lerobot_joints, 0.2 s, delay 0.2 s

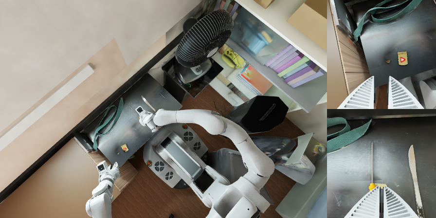R joints 18 -8 -121 -60 167 -29 -52, 679 -12 52, 38 -1 -93, -4 -100 -1, 5. L joints -57 57 147 -92 -118 61 4, 557 349 146, 30 -9 -95, -30 -95 -1, 27. Camera 415 35 1300, 15 -15 -98, -70 -71 0
{"right_j1.pos": 18.4, "right_j2.pos": -8.2, "right_j3.pos": -121.2, "right_j4.pos": -60.0, "right_j5.pos": 167.3, "right_j6.pos": -29.5, "right_j7.pos": -52.3, "right_grip.pos": 4, "left_j1.pos": -56.7, "left_j2.pos": 57.0, "left_j3.pos": 146.9, "left_j4.pos": -92.4, "left_j5.pos": -118.0, "left_j6.pos": 61.0, "left_j7.pos": 3.6, "left_grip.pos": 23}

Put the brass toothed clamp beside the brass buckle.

{"right_j1.pos": 14.7, "right_j2.pos": -7.4, "right_j3.pos": -118.3, "right_j4.pos": -55.6, "right_j5.pos": 163.4, "right_j6.pos": -31.7, "right_j7.pos": -52.4, "right_grip.pos": 5, "left_j1.pos": -56.7, "left_j2.pos": 57.0, "left_j3.pos": 146.9, "left_j4.pos": -92.4, "left_j5.pos": -118.0, "left_j6.pos": 61.0, "left_j7.pos": 3.6, "left_grip.pos": 24}
